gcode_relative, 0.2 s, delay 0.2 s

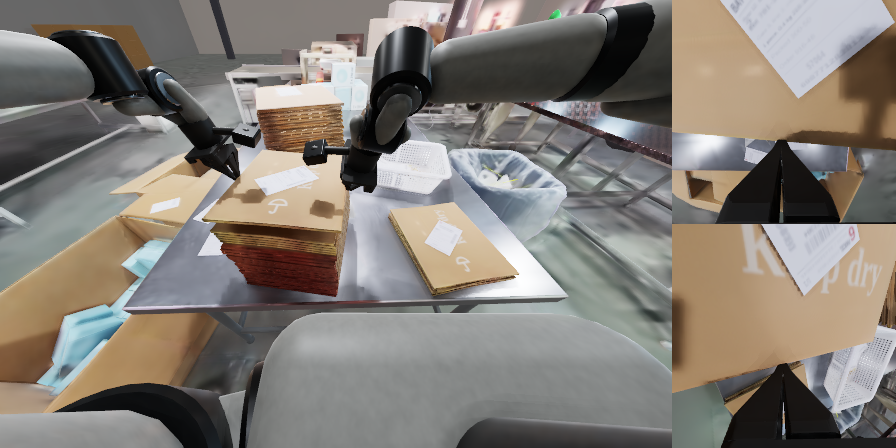R 431 28 240, 36 16 -92, 93 -9 35, 0. L 460 303 249, 9 -20 -98, -99 8 -11, 0. Base. Camera 63 61 499, 69 0 -72, 0 -100 0

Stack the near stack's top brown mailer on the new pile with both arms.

T1 G91 G1 X6.7 Y-47.2 Z2.3 A0.6 B-0.4 C1.6 S0.0
T2 G91 G1 X1.7 Y-46.9 Z2.0 A-0.1 B-0.3 C1.9 S0.0
